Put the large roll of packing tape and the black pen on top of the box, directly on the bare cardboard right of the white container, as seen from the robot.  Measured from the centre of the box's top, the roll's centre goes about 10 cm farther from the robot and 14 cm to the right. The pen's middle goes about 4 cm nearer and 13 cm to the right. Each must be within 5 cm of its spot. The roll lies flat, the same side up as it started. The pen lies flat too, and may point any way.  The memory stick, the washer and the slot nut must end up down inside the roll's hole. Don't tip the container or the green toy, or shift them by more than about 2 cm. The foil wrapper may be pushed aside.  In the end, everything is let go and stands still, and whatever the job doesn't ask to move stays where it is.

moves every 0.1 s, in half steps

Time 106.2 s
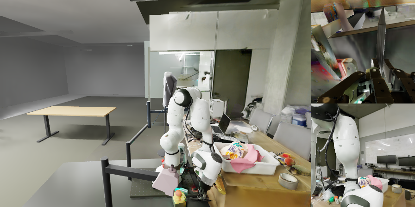C511 R571701451480596517485514402010e548534476

R519404499
R521374479
R520352461
R517344432498502495490
R511346410
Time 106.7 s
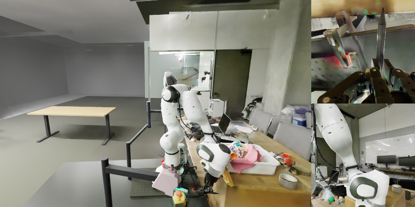C511 R578682446480596519485516402010e532530487

R511354398500502496490
R513362395501498498490
R522370398503496499490
R530376400503494502490
R548382410505494503490
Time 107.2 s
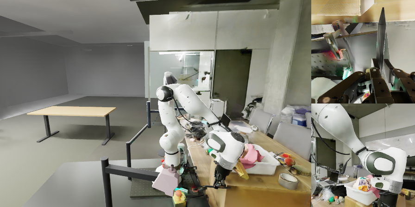C511 R586658429483597519486517402010e526530490

R565390420507494504490
R573412442508496502490
R580432462508496502490
R578444475509496505490
R553460484507498504490
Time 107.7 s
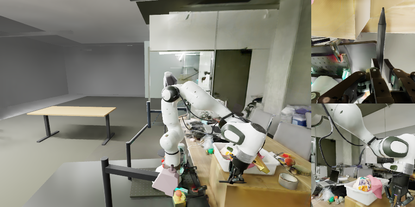C511 R602643421482596521490519402010e534531485

R553464486507500504490
R558464491505502503490
R568458497505502503490
R552464497
R556466499503502504490
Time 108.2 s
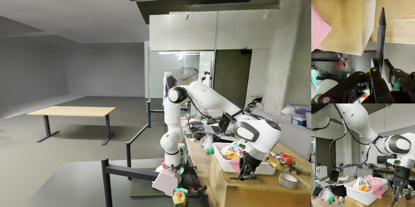C511 R615639422482596523493522403010e543532481

R559468501505504503490
R569466504505504503490
R553470500503504504490
R557474500503504504490
R563476503503506504490
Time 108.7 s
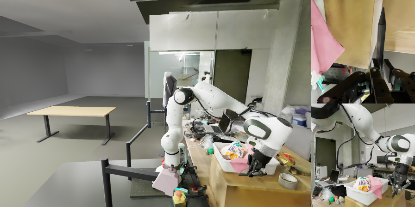C511 R629636425481595524495524403010e550534478

R571474505503506504490
R553476500503506504490
R556482502503504504490
R561488502503506504490
R571490503503506504490
